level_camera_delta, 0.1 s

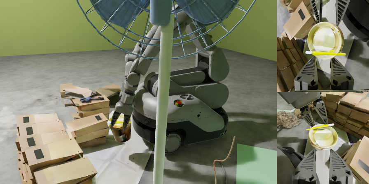R -94 687 1424, -14 84 -52, -96 0 26, 62. L -120 689 1273, -29 96 5, 96 29 -3, 62. Camera 936, 0 34 94, 100 0 0

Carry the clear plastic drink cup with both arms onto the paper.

R504504484499498500499 L505507488499500501501
